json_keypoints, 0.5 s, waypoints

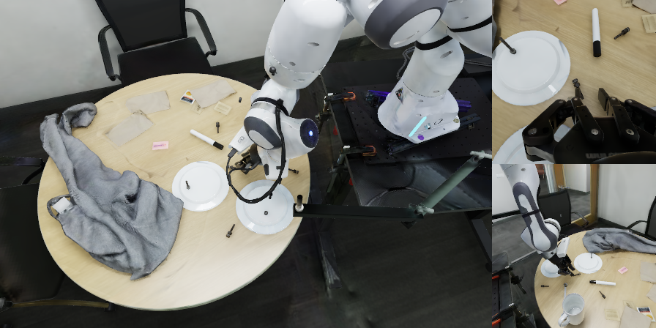R 469 -34 51, 43 -39 -82, -65 -76 1, 37. Camera 546 524 925, -9 -53 -85, -99 16 0
{"arm": {"points": [417.2, 12.3, 148.7, 487.7, -12.6, 50.6, 450.5, -55.5, 51.3]}}

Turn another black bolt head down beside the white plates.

{"arm": {"points": [426.8, 13.9, 135.2, 498.8, -8.8, 37.8, 463.6, -52.8, 38.3]}}
